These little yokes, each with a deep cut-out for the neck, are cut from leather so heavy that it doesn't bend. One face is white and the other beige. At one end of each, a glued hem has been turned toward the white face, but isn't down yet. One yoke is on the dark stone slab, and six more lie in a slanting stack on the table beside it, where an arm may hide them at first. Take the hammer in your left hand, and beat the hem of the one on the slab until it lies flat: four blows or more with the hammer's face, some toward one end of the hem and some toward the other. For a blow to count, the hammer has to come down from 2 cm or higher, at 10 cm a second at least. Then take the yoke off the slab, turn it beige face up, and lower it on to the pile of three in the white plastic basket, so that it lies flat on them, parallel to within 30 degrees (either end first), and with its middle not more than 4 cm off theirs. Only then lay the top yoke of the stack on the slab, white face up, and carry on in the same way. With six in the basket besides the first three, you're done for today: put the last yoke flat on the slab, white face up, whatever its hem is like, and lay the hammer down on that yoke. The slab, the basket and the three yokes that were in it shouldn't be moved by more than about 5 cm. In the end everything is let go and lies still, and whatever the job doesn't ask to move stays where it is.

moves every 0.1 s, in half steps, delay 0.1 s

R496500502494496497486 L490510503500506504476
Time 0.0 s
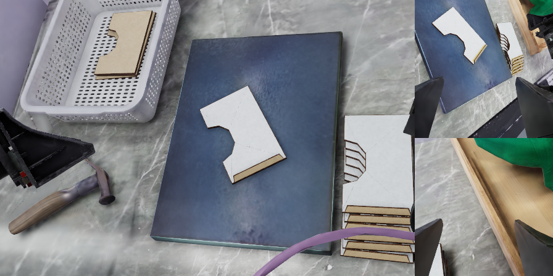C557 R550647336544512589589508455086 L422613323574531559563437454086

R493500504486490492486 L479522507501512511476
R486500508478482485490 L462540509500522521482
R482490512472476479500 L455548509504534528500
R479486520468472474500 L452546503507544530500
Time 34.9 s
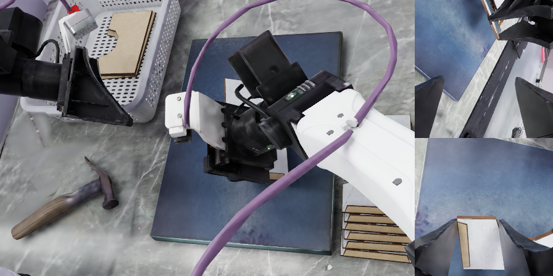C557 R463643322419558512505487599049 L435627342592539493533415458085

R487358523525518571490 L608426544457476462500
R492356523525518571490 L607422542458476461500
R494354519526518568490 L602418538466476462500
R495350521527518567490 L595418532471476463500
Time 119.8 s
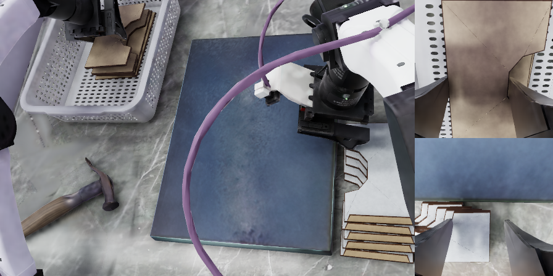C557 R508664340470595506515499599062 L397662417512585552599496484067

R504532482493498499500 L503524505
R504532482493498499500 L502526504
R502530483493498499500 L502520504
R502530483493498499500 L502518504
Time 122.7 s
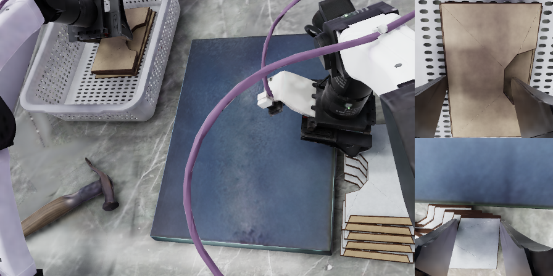C557 R508668336470595500514504599051 L398665417513583554598495483076

R505478538506498499490 L490374465498510501500
R505466538509498500490 L490348469502514499500
R504456541512498500490 L490334469502518499500
R503456539514498501490 L490360469502514499500
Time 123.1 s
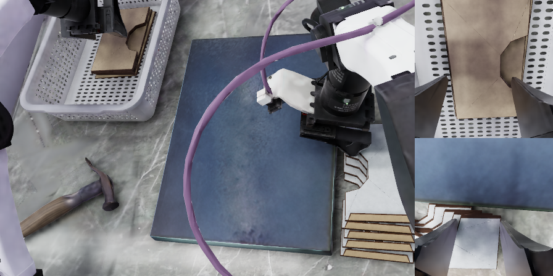C557 R508667337471596497513507599051 L397654416516584552598494479076

R506460536514500501490 L491402466497510499500
R494444531509498500490 L491420437490516499500
R480424534509496500490 L488404420489524497500
R454422537509494500490 L486400403494528497500
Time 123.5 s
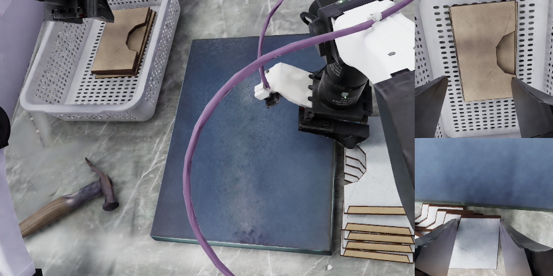C557 R507665341470595500512504599051 L397647413521585549596493472076

R436436528504492500490 L484396390500530496500
R427454512499492498490 L484408383503528496500
R425466509496496497490 L491430387503528496500
R430466509498498496490 L492454397504528495500
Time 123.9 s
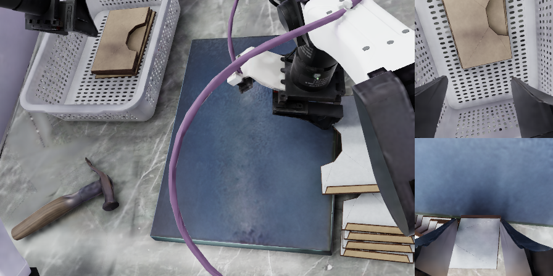C557 R496661346469595500504501600051 L394637398528585544592490461076

R429462516 L490472398502528495500
R448460513501502497490 L493472424503522496500
R448462513501502497490 L492464427506522494500
R448462513501502497490 L495464423509522495500
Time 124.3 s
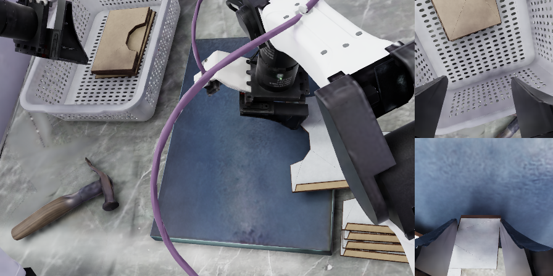C557 R484661348469595498501502600051 L392638386534585540587488452076

R437462518503500496490 L494470401504524495500
R449462512 L494466421504520495500
R454468507502500495490 L494468426506522494500
R463472504502502495490 L494482419503522494500
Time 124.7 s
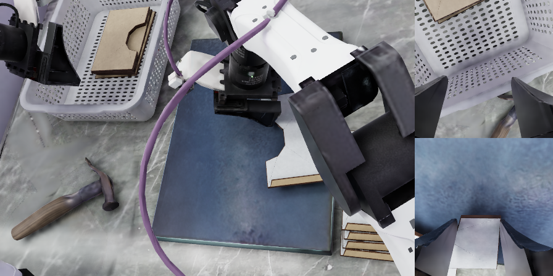C557 R474661351468595497497502600051 L391638375539584538582487445076

R458476514502502495490 L494496396499526494500
R469476510 L496488418500520496500
R480484504503502496490 L498484421502522495500
R496492497502502495490 L499492414499524494500
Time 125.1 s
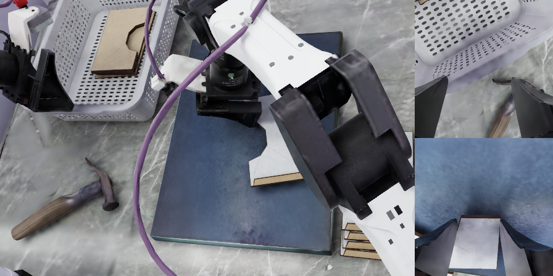C557 R467663353469595496495503600051 L389640364543584535577486438076

R501498502504504495490 L497504394496526493500
R502498504504504495490 L500498411496520493500
R502500504504504495490 L502496408496522493500
R502494504504504495490 L503498405496524493500
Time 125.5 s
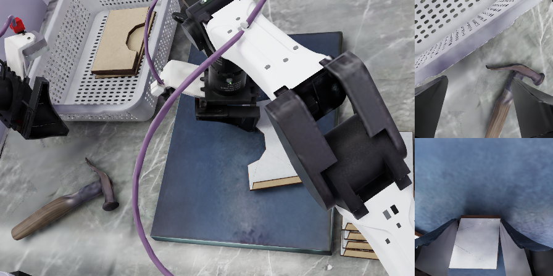C557 R467666352469595495495504600051 L387643354546583531571486431076

R503490505505504497490 L501508388492526493500
R504488503505504497490 L503502405492522493500
R504490503504504495490 L505508409491524491500
R505494504504504495490 L508520407492526489500
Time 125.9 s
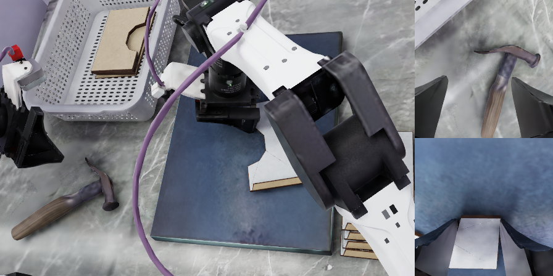C557 R467666352469595495495503600051 L385646343549583527564486425076

R504496503504504495490 L507526405490526490500
R504496503504504495490 L512540418490528490500
R505496504504504495490 L515544440492528489500
R504496503504504495490 L518544454493526488500
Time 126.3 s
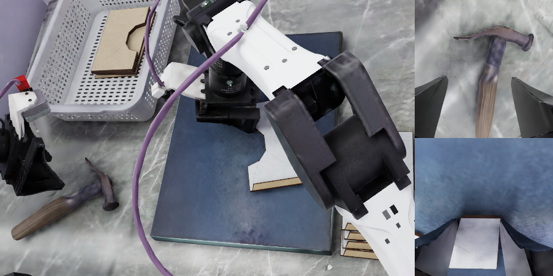C557 R467666352469595495495503600051 L385655333553583518555482419076

R504496503504504495490 L514544467494520489500
R505496504504504495490 L514538476495514491500
R505496504504504495490 L515532481496510493500
R505496504504504495490 L513526482496506493500
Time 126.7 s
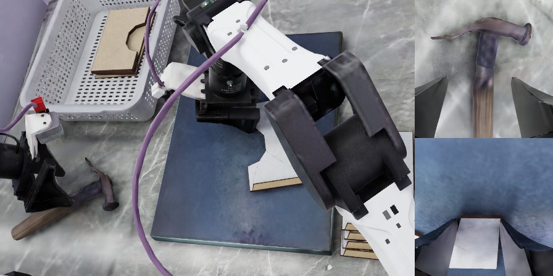C557 R467666352469595496495503600051 L385663330556582513549481415076

R504496503504504495490 L512516484495506491500
R504496503504504495490 L514510483495504491500
R504496503 L514508483493504492500
R504496503 L515508481493502492500
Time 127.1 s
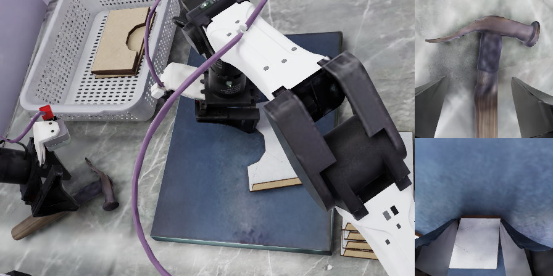C557 R467666352469595496495502600051 L386667330556582514547482414076

R504494503 L514508479491502491500
R504494503 L515508478491502491500
R505494504 L515504478491502491500
R504496503 L515500478491500491500
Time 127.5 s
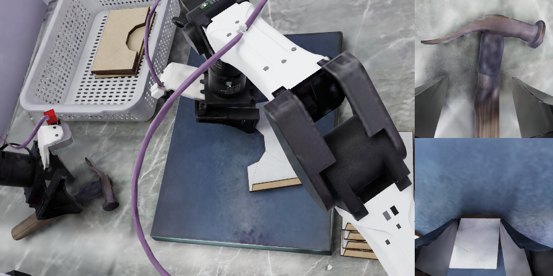C557 R467666352469595496496502600051 L386670330556582514547483413076

R504494503 L514496479491500491500
R505494502 L515496478491500491500
R505496502 L514496476489502492500
R505494502 L514496476489502492500
